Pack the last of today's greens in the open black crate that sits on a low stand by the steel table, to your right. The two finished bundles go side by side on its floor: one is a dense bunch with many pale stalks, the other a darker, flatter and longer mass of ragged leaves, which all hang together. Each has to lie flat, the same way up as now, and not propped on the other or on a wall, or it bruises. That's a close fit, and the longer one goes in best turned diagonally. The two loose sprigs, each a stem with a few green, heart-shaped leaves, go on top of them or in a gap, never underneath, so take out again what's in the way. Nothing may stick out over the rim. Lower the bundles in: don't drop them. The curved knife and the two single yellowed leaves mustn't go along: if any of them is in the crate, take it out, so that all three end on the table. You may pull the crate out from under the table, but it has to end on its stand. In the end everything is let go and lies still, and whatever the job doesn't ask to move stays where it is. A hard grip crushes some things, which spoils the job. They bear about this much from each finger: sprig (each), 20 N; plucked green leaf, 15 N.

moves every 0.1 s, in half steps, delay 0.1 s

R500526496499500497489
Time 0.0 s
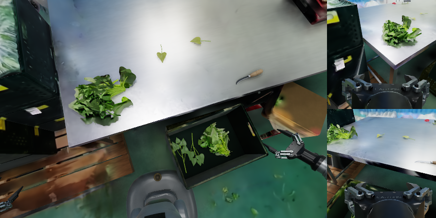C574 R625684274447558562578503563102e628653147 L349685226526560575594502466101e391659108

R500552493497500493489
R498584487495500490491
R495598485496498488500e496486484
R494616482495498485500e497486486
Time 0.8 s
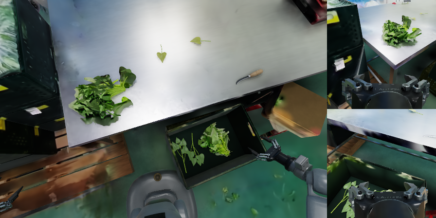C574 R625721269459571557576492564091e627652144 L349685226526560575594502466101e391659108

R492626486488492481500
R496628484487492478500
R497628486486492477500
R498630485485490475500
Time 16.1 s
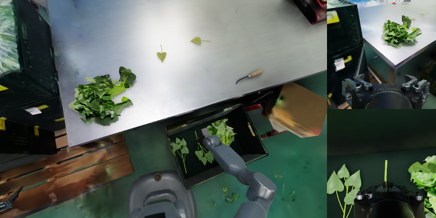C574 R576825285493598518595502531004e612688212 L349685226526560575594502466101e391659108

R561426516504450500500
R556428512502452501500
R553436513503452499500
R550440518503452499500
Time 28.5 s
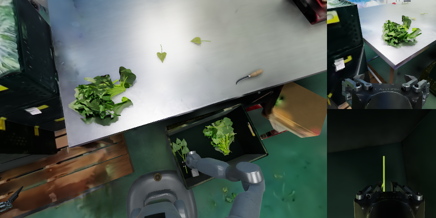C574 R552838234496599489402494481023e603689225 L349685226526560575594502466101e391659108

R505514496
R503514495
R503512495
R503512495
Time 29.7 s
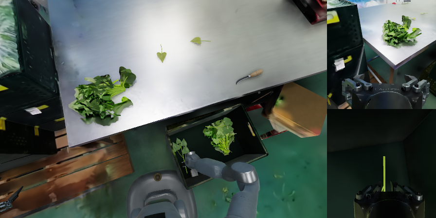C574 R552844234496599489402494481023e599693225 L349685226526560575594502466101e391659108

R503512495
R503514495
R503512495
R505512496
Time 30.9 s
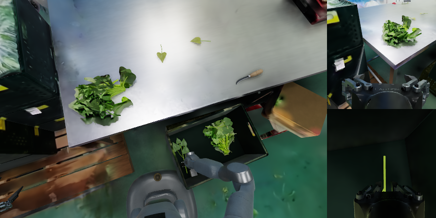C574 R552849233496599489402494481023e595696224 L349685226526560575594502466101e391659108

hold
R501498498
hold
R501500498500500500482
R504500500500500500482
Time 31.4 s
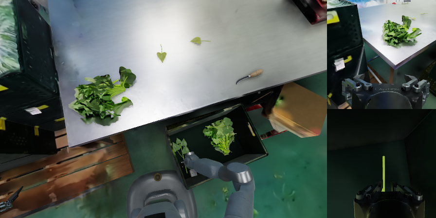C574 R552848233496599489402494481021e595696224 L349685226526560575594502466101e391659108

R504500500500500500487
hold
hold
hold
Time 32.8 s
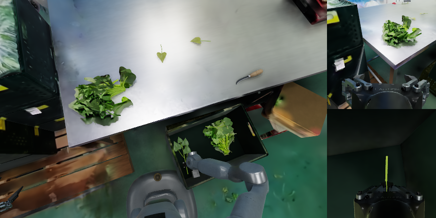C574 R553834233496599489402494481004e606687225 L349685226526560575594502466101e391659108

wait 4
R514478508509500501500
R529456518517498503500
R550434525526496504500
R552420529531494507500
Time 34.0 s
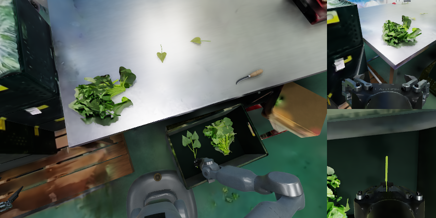C574 R572810248489597524404496472004e626664215 L349685226526560575594502466101e391659108

R598472547520494505500
R607486548514494504500
R616500556512496500500
R620508553505496499500
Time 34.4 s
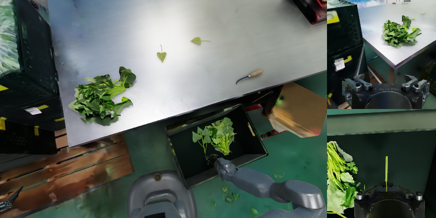C574 R591807257484593534405496468004e632656210 L349685226526560575594502466101e391659108

R619512551499496497500
R625514552495496497500
R623516548489494496500e496514500
R624516547485494493500e490526505
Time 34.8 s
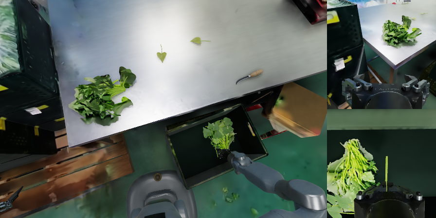C574 R612810266483594529407494463004e632655210 L349685226526560575594502466101e391659108

R606508538484498492500
R595502529483498490500
R566494530482498491500
R555490521482500491500
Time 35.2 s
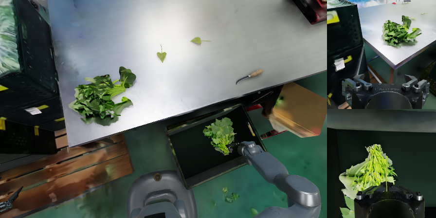C574 R628811270486598517408493462004e630659213 L349685226526560575594502466101e391659108

R541494518484500492500
R532502512485498491500
R518516509488498493500
R510524506491500495500
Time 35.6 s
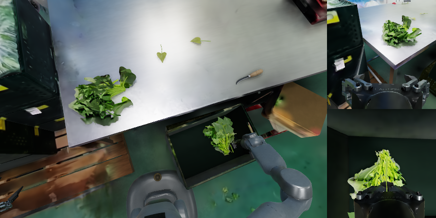C574 R635811274492600504408494462004e626662219 L349685226526560575594502466101e391659108

R510518499493500496500
R507506500
R507500500
R504500498
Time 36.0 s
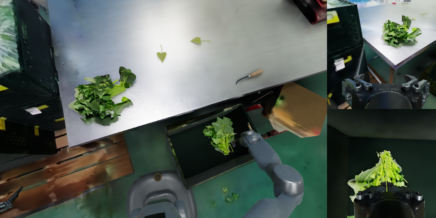C574 R635813274493600502408494462004e623665221 L349685226526560575594502466101e391659108

R504500498
hold
hold
hold
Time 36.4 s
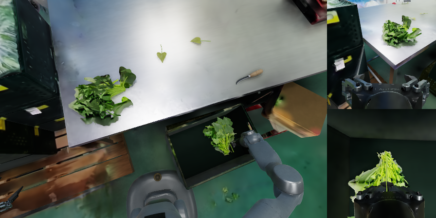C574 R636813274493600501408494462004e623665221 L349685226526560575594502466101e391659108

hold
R500500500500500500522 L514504523504498498500
R500500500500500500522 L527508544509498494500
R498500499500500500518 L546514570512498488500e496504507
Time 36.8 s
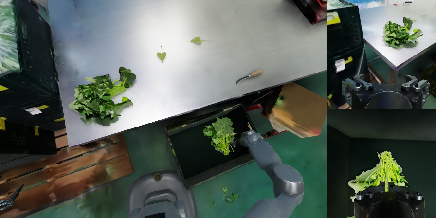C574 R636813274493600501408494462014e623665221 L350685229526559577595501467101e391660108

R498500499500500500505 L553518586514498488500e491504511
L566522600513500487500
L569516610515500486500
R500478500 L572512613513502487500
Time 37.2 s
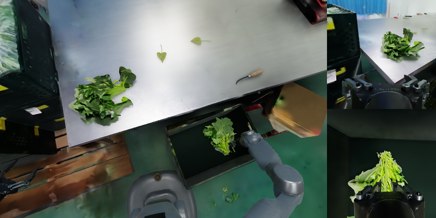C574 R636813274493600501408494462025e624665221 L360688248528548583595496470101e389663112

R500456500 L572512613513502487500
R482436515502508501500 L571504615511504490500e455490555
R458430526503514502500 L571502611508504491500e449474561
R417452545507526504500 L571492611504506493500
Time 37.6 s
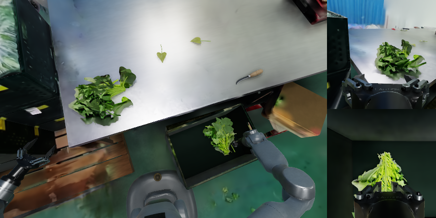C574 R634802275494600502406495468025e627659219 L375689274533536587594490469101e381663125

R391476556508536502500 L572490609500508496500
R376484554505534503500 L568482604498508499500
R381478547504532505500 L565482598496508500500
R391458542504530505500 L554486577495508501500
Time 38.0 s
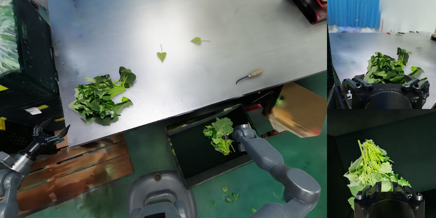C574 R616798285495600507401496491025e628658218 L388685294538535586592487464101e371655139

R434470521501516503500 L524496542494506506500
R431462521501516505500 L525500543492506505500e505574550
R423438524500524504500e500482512 L541488560492508502500e513610571
R397414531500524507500e501476514 L553476567493510503500
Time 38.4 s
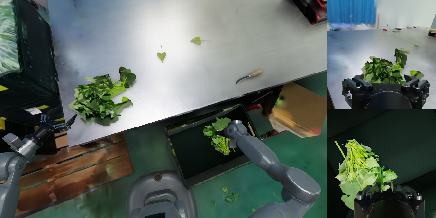C574 R601791289495600508401494508025e627658219 L396683305541540582591488460101e367651154

R405404527498522508500 L547480566493510508500
R409402520495520509500 L551484566491512506500
R415396521495520509500 L549490562491512506500e508504596
R418394520495520509500 L544492559492512509500e501472584
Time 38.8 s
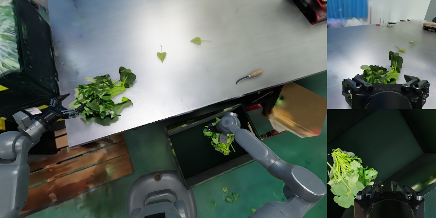C574 R583772292491599505404490526025e627654221 L407679319546546576588490453101e369662174

R423390515495520509500 L541502553492514514500
R428388510494520510500 L544504550491514515500
R432384504494518510500 L542508546488512516500e501424575
R440382503492518509500 L541508544489512519500
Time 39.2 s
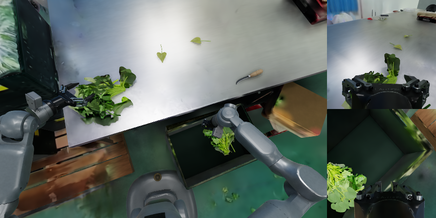C574 R566748293484599500411486543025e627650224 L418678330548556567583496444101e370652192

R442384500494516510500 L537512539488510521500
R445386497494516510500 L539510535488510521500
R456400495495514509500 L534508530487508522500
R466412498496512507500 L534510525484506523500e536384564
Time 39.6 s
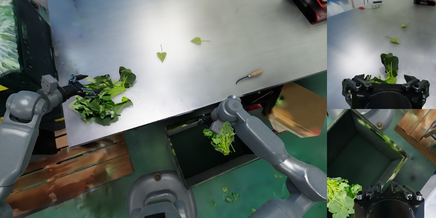C574 R557728292478598496417483553025e627647226 L425678337545567560579502438101e373636205

R474436496497508505500 L530508523483504525500e550370565
R479452499500506504500 L529508522482504526500
R489476498 L528512519480502530500
R496490500 L534508518477502530500e615372572
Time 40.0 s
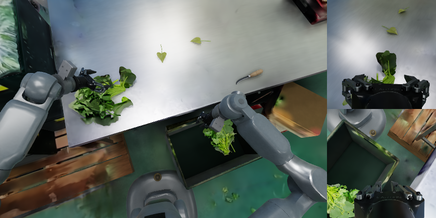C574 R552717291475597496421482558025e627644227 L434680341535580548575507435101e385612218

Re503478502 L531510519478502533500
Re502474504 L525512520479500532500
R503498502 L519532523482498526500
L513544529488498521500e613498556
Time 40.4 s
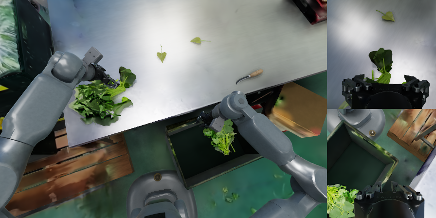C574 R551716291474597496421481558025e627642227 L443683344519592534572510432101e410593233

L503550523494498510500
L499544518
Re501478503 L496520511
Re501480503 L501506505
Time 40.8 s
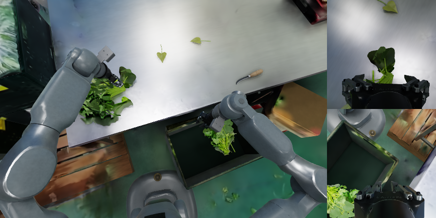C574 R551716291474597496421482558025e627641227 L444691348512595530572512432101e423595240

R503498502 L501498503
hold
hold
hold
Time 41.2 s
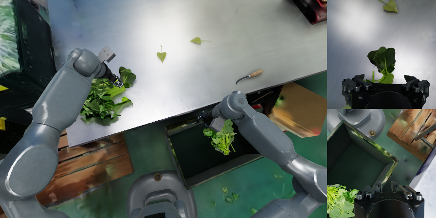C574 R552716291475597496421482558025e627640227 L444692348512595530572512432101e423595240

hold
hold
hold
hold
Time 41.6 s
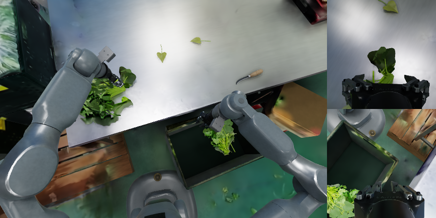C574 R552716291475597496421482558025e627639227 L444692348512595530572512432101e423596241

L505522510
L510542518501502503500
L512562519
L509560520
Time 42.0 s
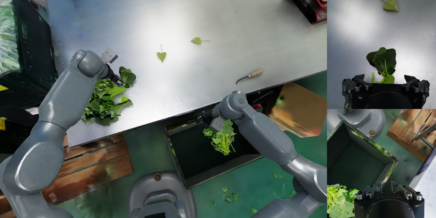C574 R552716291475597496421481558025e627639227 L446697350512595530571513431101e425600243

L504560521
L505560522
L505560522
L504558524
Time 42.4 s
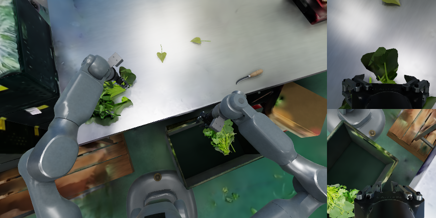C574 R552716291474597496421481558025e627639227 L447710354512595530571513431101e428609247

L504552521
L503548518
L501532514
L499522509
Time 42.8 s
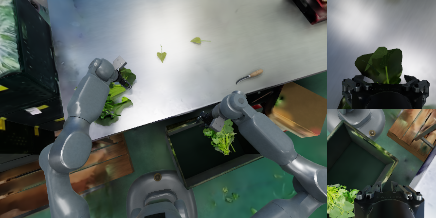C574 R552716291474597496421481558025e627639227 L448721357511595530571513431101e432619250

L499506506500500500460
L499502502500500500460
L499500502500500500460
L496502502500500500460
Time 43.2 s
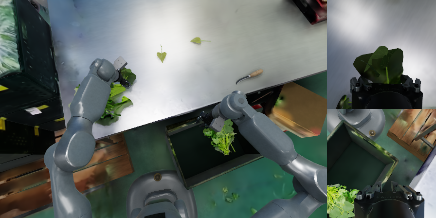C574 R552716291474597496421481558025e627639227 L449722358512595530571513431078e433622251

L497502501500500500460
L497502501502500501460
L506496494502506501490
L515490486500512500490
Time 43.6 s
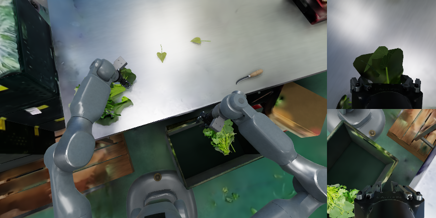C574 R552716291474597496421481558025e627639227 L449722358512595530571513431078e433621251

L531494467497522501490
L542500453498530499490
L545506441498534499490
L543508433496534500490
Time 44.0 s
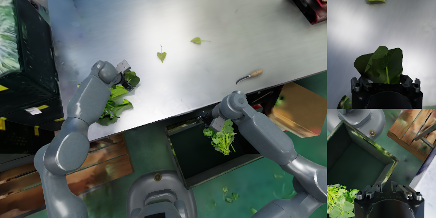C574 R552716291474597496421481558025e627639227 L456720352518594529555515418077e429614249

L542508427495536501490e461476483
L540508426497536501490e455484482
L539508423497536498490
L536510421494536499490
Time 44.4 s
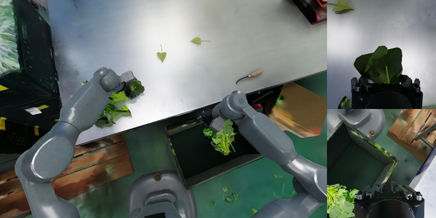C574 R552716291474597496421481558025e627639227 L462720341522594525536515408076e423609246

L525510431494528499490
L511508446496522500490e463500484
L504506467497512501490e468510490
L501508482
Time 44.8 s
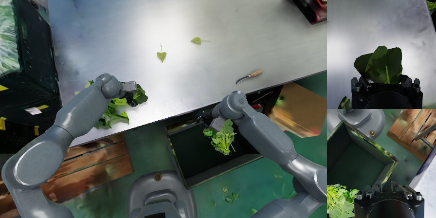C574 R552716291474597496421481558025e627639227 L467720331527595519517514403075e419606243

L502508489
L502508489
L502508489
L502508489
L503508490
L503508490
L502506489497500501527
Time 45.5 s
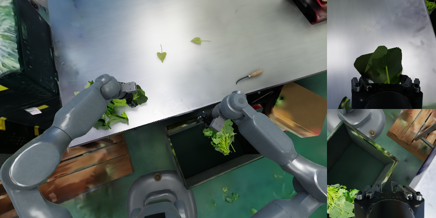C574 R552716291474597496421481558025e627639227 L467720331527594519517515403075e418606243

L502506489497500501527
L502506492498500499523
L498498503500498500508
L498498503
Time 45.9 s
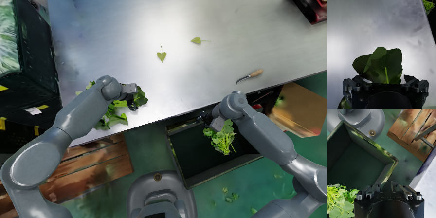C574 R552716291474597496421481558025e627639227 L467721329527595517517513402100e418606243

L498498503
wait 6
L495480497
L490460494
L481432489
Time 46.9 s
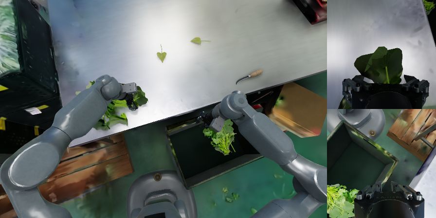C574 R552716291474597496421481558025e627639227 L466717329526595518518513402100e416604241

L475422483e457470467
R478494513498504503540e490486520 L470406477499500497500e447468456
R457488525497508505540e479484534 L467396473
R435480542500510504540 L455394466499498495500
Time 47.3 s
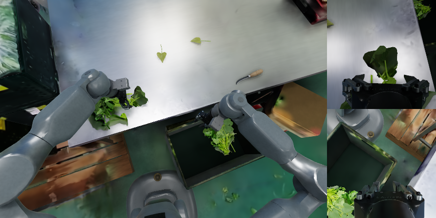C574 R549715292473596495422481560045e626638229 L460702325527595517518513402100e409598234

R422476549499512506540 L446400458497496493500
R406472555498516508535 L433414448495494492500
R401468564498518508523 L428420445496492491500e432484426
R395464565498518508509 L420436440496490491500e426498421
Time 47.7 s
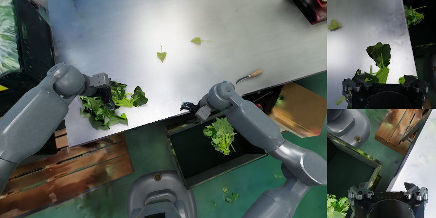C574 R532711302468595497430479568096e617638241 L449682317531594516522510403100e399589221

R396460564497520505500 L417442436496490488500
R397458562495520501500e415476570 L415454432496492488500
R397456559493518500500e408466568 L406468432497490489500
R399454558493520496500 L403484428497490489500
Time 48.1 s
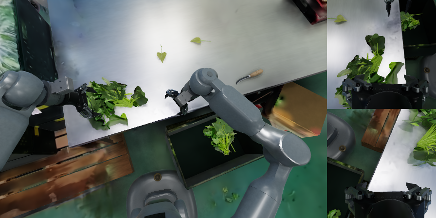C574 R511703314465594498440480578101e601636255 L431670304537591516530505405100e386589205

R401454555492522493500 L404492426497490489500
R396452549494522491500 L403500425497488489500e443546409
R397454550495524490500 L404504426499488490500e447554410
R398458546494524487500e359442532 L408506428499486490500
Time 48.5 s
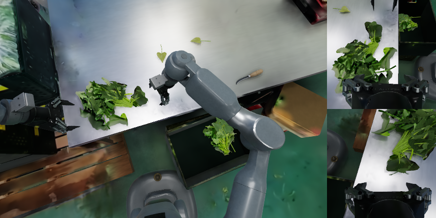C574 R490694324469595498452486587101e578629266 L410669289542589518538501407100e375595187

R401462543495524485500e348440520 L410506429499488490500
R426488537497520486500 L418510434499488490500
R442514526496516491500 L425510443501488491500
R473534514499510495500 L442506456502492492500
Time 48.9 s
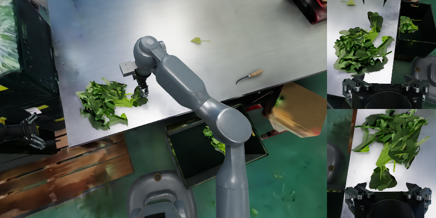C574 R471689331477597498464493593101e552621270 L393670276546586522546497411100e368605171

R486540503e478502498 L453506465501494494500
R497526501e494496499 L476504481
R503510499 L491502495
hold
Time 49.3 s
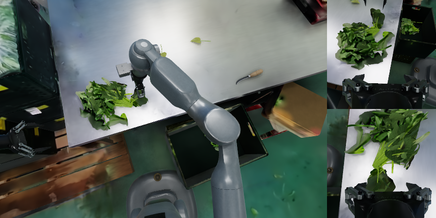C574 R468695332479598499467494594101e547622270 L385671270548584524550496413100e366611164

hold
hold
R499518486494506499500
R499534474489510496500
R494554475490506497500
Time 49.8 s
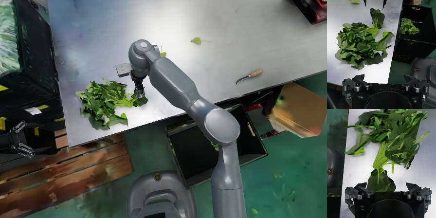C574 R468697330480598496470497595101e546623271 L385671270548584524549496413100e366611164

R488560486
R489562491e488518500
R488562493e484516500
R491562495
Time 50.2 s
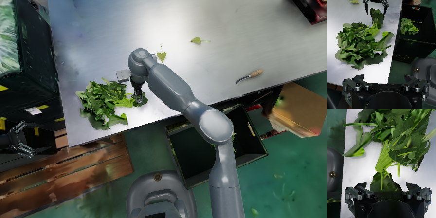C574 R466707328480598495471499596101e545627271 L385671270548584524549496413100e366611164

R490562494
R490556494
R491550495
R493536496
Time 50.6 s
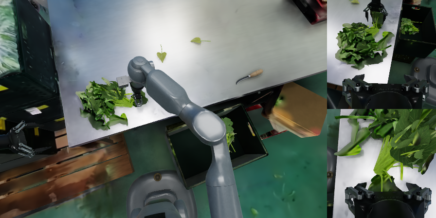C574 R464719328480598495471499596101e542632271 L385671270548584524549496413100e366611164

R497526498
R498512499500500500460
R500506500500500500460
R501502498498500499460
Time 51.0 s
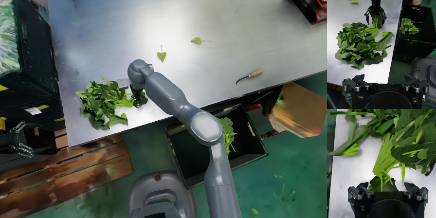C574 R463722327480598495471499596085e541634270 L385671270548584524549496413100e366611164

R501504498498500499460
R501506498500500500460
R501506498500500500460
R501506498500500500460
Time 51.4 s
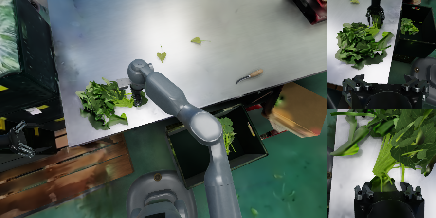C574 R463722327480598495471499596073e541634270 L385671270548584524549496413100e366611164

R501488498
R499470497498500503490
R498444499496500507490
R496424502497500510490
